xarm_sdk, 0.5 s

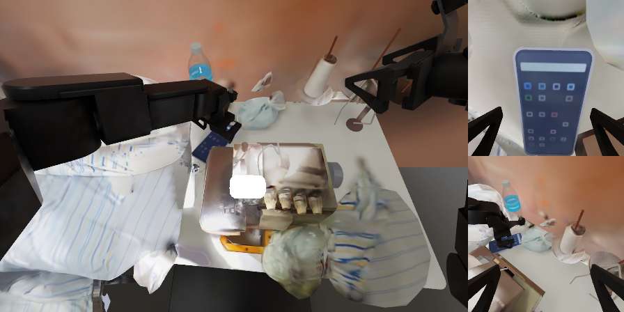R 519 -212 337, 71 50 -50, 57 -82 0, 99. L 609 79 30, 1 -1 -100, -54 -84 0, 99. Base. Camera 215 25 577, 49 0 -87, 0 -100 0
right.set_servo_cartesian([518.9, -212.1, 337.0, 180.0, -60.3, 34.9])
right.set_gripper_position(844)
left.set_servo_cartesian([609.4, 79.4, 29.6, 179.8, -1.1, -32.8])
left.set_gripper_position(843)
base.move(0.0, 0.0, 0.0)

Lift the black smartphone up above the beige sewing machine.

right.set_servo_cartesian([519.0, -212.3, 336.9, 180.0, -60.3, 34.8])
right.set_gripper_position(850)
left.set_servo_cartesian([608.4, 79.1, 23.5, 179.8, -0.9, -32.8])
left.set_gripper_position(848)
base.move(0.0, 0.1, 0.0)
